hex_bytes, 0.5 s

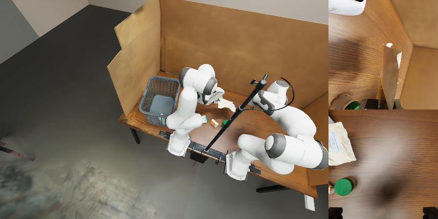R 726 957 620, 2 100 -1, 94 -3 -35, 78. L 491 1087 800, 82 55 -19, 57 -82 9, 6. Camera 1300, 0 84 54, 100 0 0

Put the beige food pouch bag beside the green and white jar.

80080080080080080000D7EA699A9178F74E8F1F02
